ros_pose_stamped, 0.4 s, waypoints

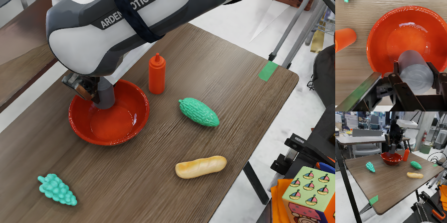R 691 55 111, 1 -1 -100, -6 100 -1, 43. Camera 308 346 724, 35 -44 -83, -79 -62 0
pose: {position: {x: 0.6910, y: 0.0545, z: 0.1115}, orientation: {x: -0.030, y: 1.000, z: -0.003, w: 0.005}}
gripper: {position: 0.0432}

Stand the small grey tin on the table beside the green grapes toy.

pose: {position: {x: 0.6815, y: 0.0542, z: 0.1155}, orientation: {x: -0.031, y: 1.000, z: -0.002, w: 0.000}}
gripper: {position: 0.0032}
